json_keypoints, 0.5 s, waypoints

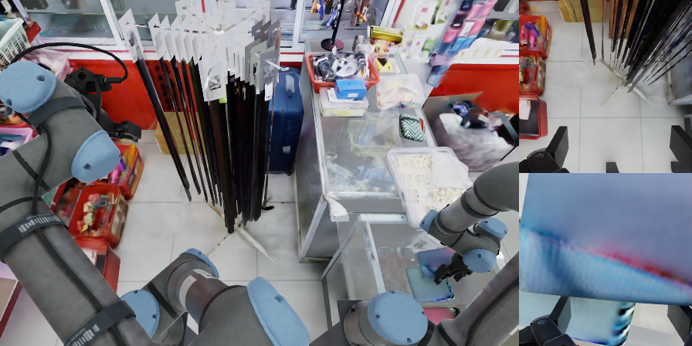R 189 -697 20, -28 10 -96, 16 -97 -15, 83. L 371 365 614, 45 -2 -89, 0 -100 2, 87. Camera -134 36 1196, 57 -2 -82, -1 -100 2
{"right": {"points": [222.4, -709.4, 134.5, 180.9, -646.7, 27.6, 197.7, -747.4, 12.0]}, "left": {"points": [316.6, 366.9, 721.1, 370.9, 311.6, 615.0, 370.6, 418.6, 613.0]}}

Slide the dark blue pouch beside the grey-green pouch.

{"right": {"points": [265.4, -697.3, 134.8, 234.1, -631.1, 26.5, 234.9, -733.9, 13.1]}}
